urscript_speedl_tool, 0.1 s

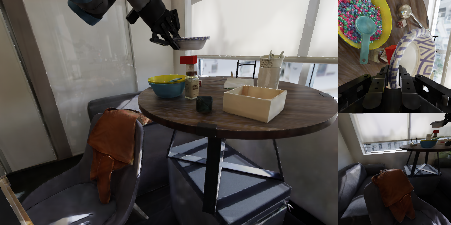R 26 -11 618, 55 72 42, 57 -70 43, 16. Camera 203, -2 37 93, 100 5 0

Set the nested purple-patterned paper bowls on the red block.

speedl(in_tool([-0.005, -0.021, 0.026, 0.03, 0.02, 0.02]), a=5)
rq_move(206)
